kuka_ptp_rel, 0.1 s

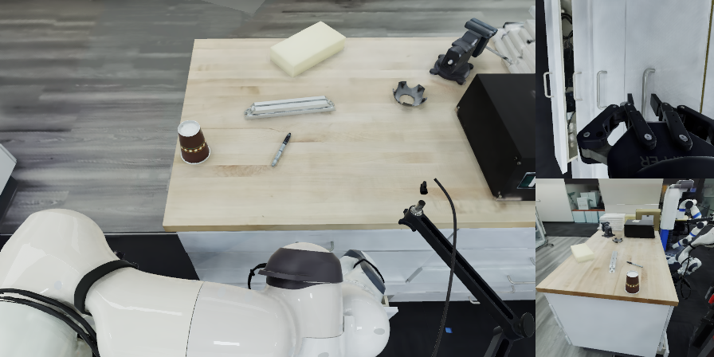R joints -69 92 25 -87 45 152 -54, 446 -237 -262, 52 52 -68, 62 32 72, 36. Camera 28 -288 831, 51 25 -82, 44 -90 0

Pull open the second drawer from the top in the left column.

PTP_REL {A1 0.04, A2 0.07, A3 -0.05, A4 0.13, A5 -0.02, A6 -0.08, A7 0.03}
GRIP(36.3)
